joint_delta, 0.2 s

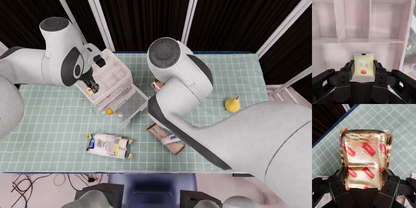R joints 91 -7 -65 -132 -33 143 42, 530 -36 273, 37 -8 -93, -59 -79 -16, 68. L joints 3 -1 1 -134 4 130 -4, 490 293 214, -5 5 -100, -63 -77 -1, 35. Camera 178 -7 869, 36 2 -93, 8 -100 1

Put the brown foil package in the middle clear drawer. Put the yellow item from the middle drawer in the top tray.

R502505498501504504498460 L499493498501489491511465
